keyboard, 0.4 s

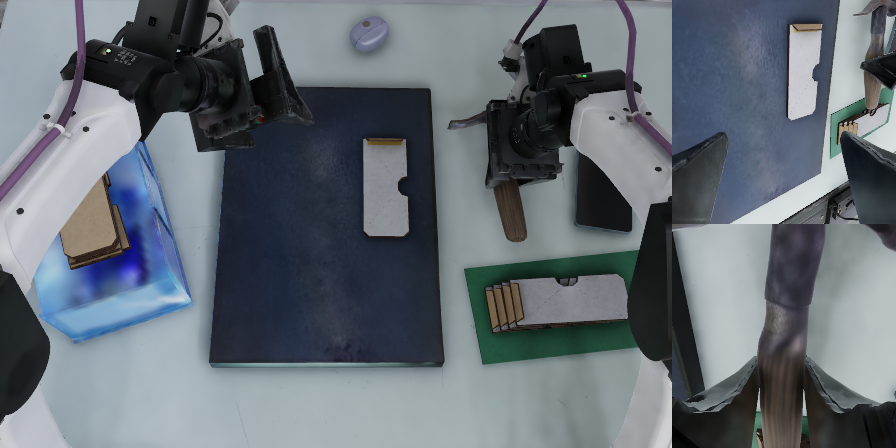R 225 835 423, -15 95 28, 99 14 6, 31. L -73 703 426, 52 75 41, 82 -57 1, 84. Camera 880, 0 92 39, 100 0 0

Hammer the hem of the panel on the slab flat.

R> a22 r16 s11 i2 e4 j13 x13
